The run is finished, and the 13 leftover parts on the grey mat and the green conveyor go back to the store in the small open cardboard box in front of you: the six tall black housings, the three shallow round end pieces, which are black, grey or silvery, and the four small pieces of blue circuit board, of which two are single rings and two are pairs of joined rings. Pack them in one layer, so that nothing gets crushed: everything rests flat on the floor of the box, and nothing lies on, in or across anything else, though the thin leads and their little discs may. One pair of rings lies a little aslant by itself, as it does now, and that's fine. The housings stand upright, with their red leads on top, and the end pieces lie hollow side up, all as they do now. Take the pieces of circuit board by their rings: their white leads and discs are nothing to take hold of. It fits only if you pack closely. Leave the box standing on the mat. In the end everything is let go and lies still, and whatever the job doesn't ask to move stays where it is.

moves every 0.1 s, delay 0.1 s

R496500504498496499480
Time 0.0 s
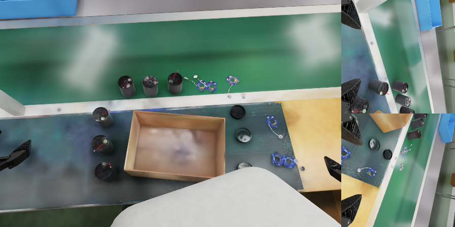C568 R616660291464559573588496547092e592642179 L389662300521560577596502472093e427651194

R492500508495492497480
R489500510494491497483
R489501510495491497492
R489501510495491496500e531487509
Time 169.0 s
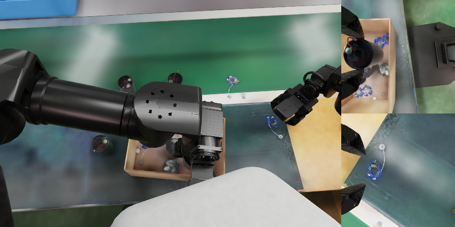C568 R603701329499600500441500581058e630601257 L517660282500600500400500508059e431581282

R500512499 L499516500
R500512498500501499500 L499514500
R500510499 L499514500
R499508499 L500515500
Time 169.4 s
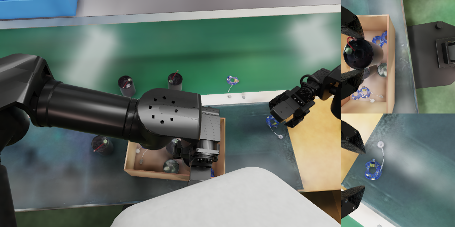C568 R603706329500600500442500582063e629602257 L517666282500600500400500508059e432583282

R500507499 L500516500
R500508499500501500500 L500516499e500515499
R500509499 L499516499e500516499
R499508499 L499516498
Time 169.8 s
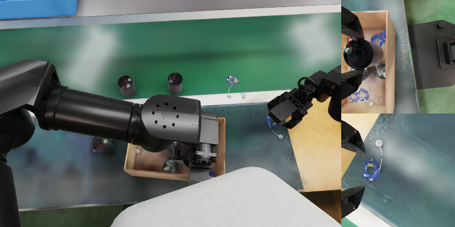C568 R603708329500600501443500582063e628603258 L517672283500600500400500508059e432587282

R500508499 L499515500
R500507499500501500500 L499515500
R500507499 L500515499
R499507499 L500516498
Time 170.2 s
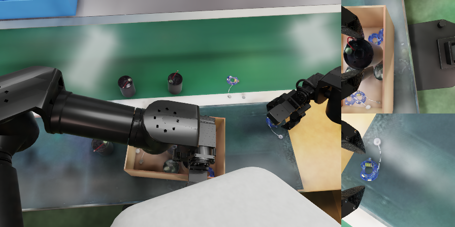C568 R603711329500600501443500582063e627605258 L517678283500600500400500508059e433590282

R499508499 L499516498
R500508499 L499516498
R500507499 L499516498e500516497
R499507499 L499516498e500517497
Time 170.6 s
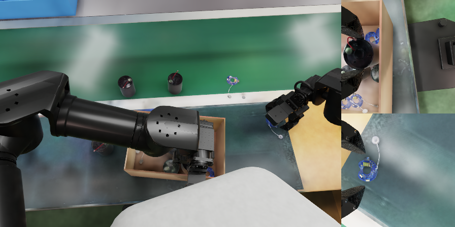C568 R603714329500600501444499583063e626606259 L517684282500600500400500508059e434593282

R499506499 L500512497
R500505499 L499510499
R500504499 L499511498
R500504499 L499512497
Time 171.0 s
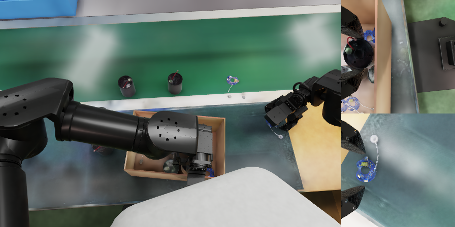C568 R603715329500600501444500583063e626606259 L517688282500600500400500508059e434598281

R499504499 L500511497
R499503499 L500510498
R499503500 L499509498
R500503500 L499508498e498511497
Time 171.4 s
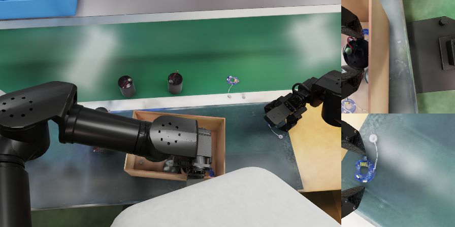C568 R603716329500600501444500583063e626607259 L517692281500600500400500508059e434600281

R500503499 L500507498e498511497
R499502499 L500506499
L499505501
L499505500
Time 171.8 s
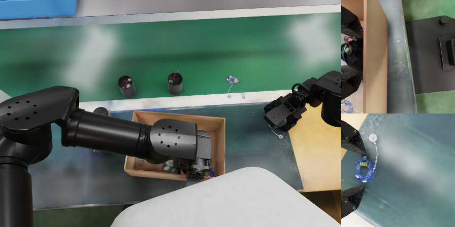C568 R603717329500600501444500583063e625607260 L517695280500600500400500508059e434603280

L499505499
L499505499
L500505500
L500505500
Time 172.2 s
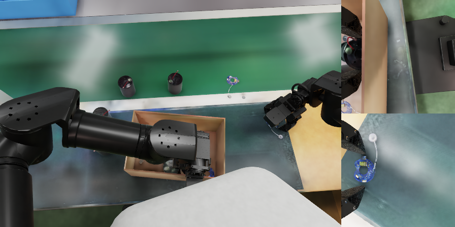C568 R603717329500600501444500583063e625607260 L517696281500600500400500508059e434604280

L500505499e499508497
L499505499e498509497
L500504499
L499503501
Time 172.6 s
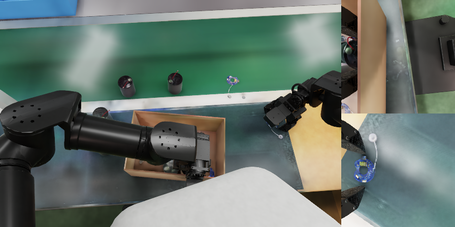C568 R603717329500600501444500583064e625607260 L517698280500600500400500508059e435606279

L499503501
L499504500
L499505500
L499503499
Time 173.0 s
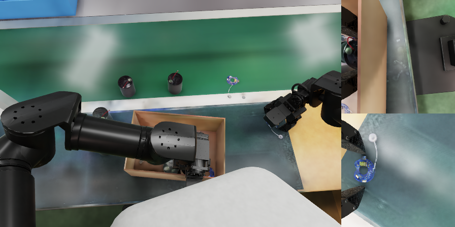C568 R603717329500600501444500583064e625607260 L517699281500600500400500508059e435606279

hold
hold
hold
R500501500500500500494 L500501499500501500514
R500501500500500500494 L500501500500501500506
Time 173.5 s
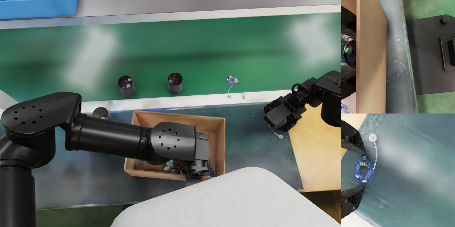C568 R603717329500600501444500583063e625607260 L517700281500600500400500508060e435606279

R500501499499500500488
R500501499499500500488
R501501498500500500488
R502502497500500500488
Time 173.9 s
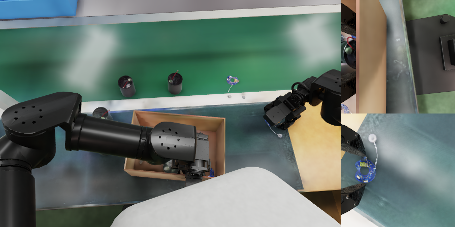C568 R602716330500600501444499583054e625607260 L517700281500600500400500509065e435606279

R502503497499500500488
R501503497499500500488
R502503497499500499494
R502503497499500499494
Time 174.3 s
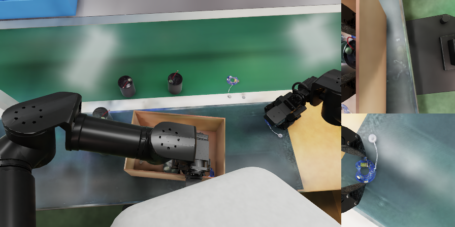C568 R602716330499600501444499583052e625607260 L517700281500600500400500509065e435606279

R501497497500500500494 L500494500
R501491497500499500504 L500488500
R501486498 L500483500
R500483501 L500483502
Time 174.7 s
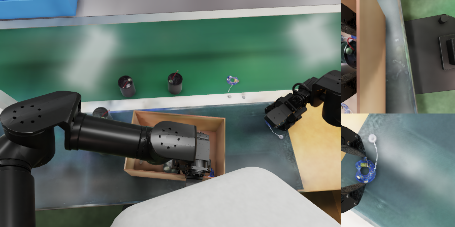C568 R602715328500600500443500582052e626606259 L517698280500600499400500509065e434606279

R497482503500498500500 L500484503
R496483502500496500500 L500484504
R495483502501495500500 L501483505e496499499
R496483502501495500500 L501483505e496499499
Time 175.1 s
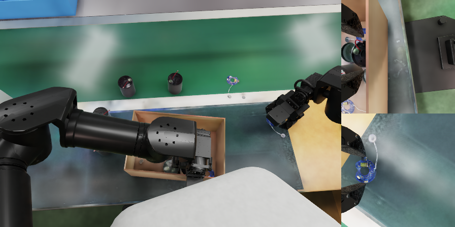C568 R601710328500600499439501580052e627604258 L516692281500600499400500509065e433603280

R494484502501495500500 L501484503
R493484502501495500500 L500484503
R492485501501495500500 L500483504
R493485501501495500500 L500483504
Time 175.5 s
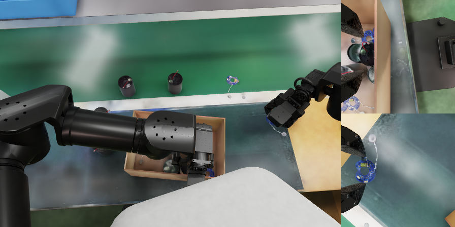C568 R598704327500600499434501575052e629602258 L517686282500600499400500509065e432602280

R492485501501495500500 L500484503
R492486501501496500500 L500484502
R491486501501496501500 L499483501
R491486500500495500500 L499483502
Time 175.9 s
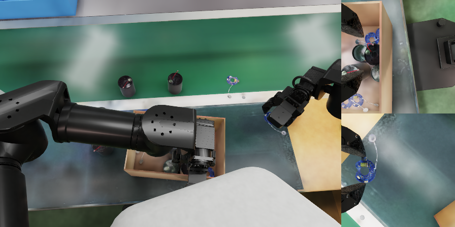C568 R594700327500600500429500570052e629600258 L517680282500600499400500509065e432600280

R491486501500495500500 L500483502
R490486501501496500500 L500483502
R489487500501496500500 L499484502
R489488500501496501500 L497484503
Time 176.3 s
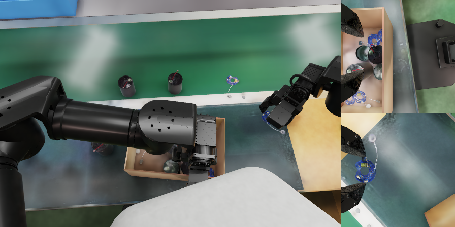C568 R590696326500600499424501565052e629599258 L517674282500600499400500509065e431597280

R490488500501496500500 L492487503
R491487500501496500500e500503499 L488490504501501500500
R489487501501496500500e499503500 L486494505e487487498
R489489500500496501500 L486496505e487487497
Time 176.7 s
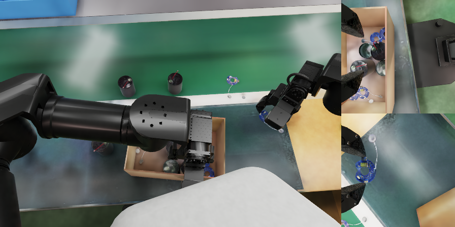C568 R586691325500600500420500561052e629599258 L514670283500600500400500510065e428595280

R487490498500495501500 L484498505
R489488500501496500500 L484499504500501500500
R488487500501496500500 L484498504
R488488500501496500500 L485498504
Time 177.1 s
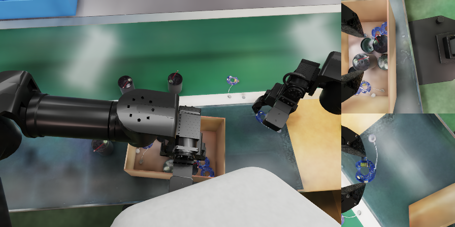C568 R582688323500600500417500555052e629599258 L508670285500600500401500511065e423592278

R488488500501496500500 L486498503
R488488500500496500500 L485499503500501500500
R488488500500496500500 L484500504
R487488500501496501500 L484500505
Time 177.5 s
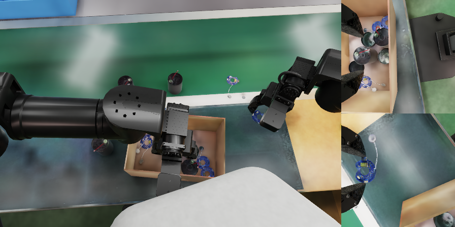C568 R577685322501600499414501551052e628599259 L502669286500600500401500512065e418591276

R487488500501496501500 L485500505
R488488500501496500500 L485500504501501500500
R488488500501496500500 L485500504
R488489500501496500500 L486499504
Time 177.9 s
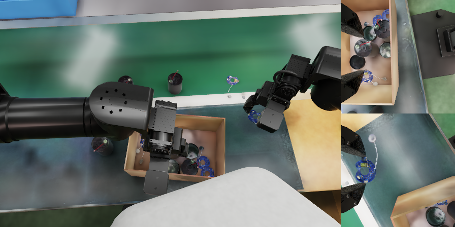C568 R572681321500600500411500546052e627599261 L497670287500600500401500513065e413590273

R488490500501496500500 L486500504
R487490499500496500500 L485501504500501500500
R487490499500497501500 L484501504
R487490500501497501500 L484500506
